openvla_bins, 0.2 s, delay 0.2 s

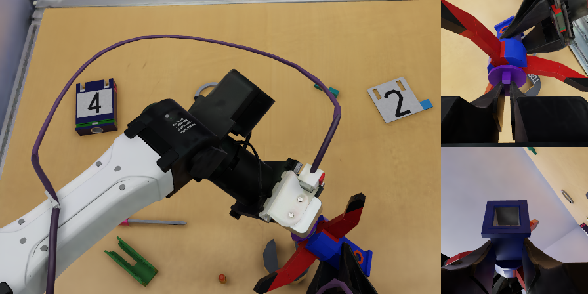R 167 154 703, 29 -73 62, -58 38 72, 31. L 102 98 675, 77 56 29, -52 83 -22, 9. Camera 854, -10 -43 -90

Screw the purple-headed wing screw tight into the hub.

128 128 128 128 128 128 49 127 129 128 147 142 135 0
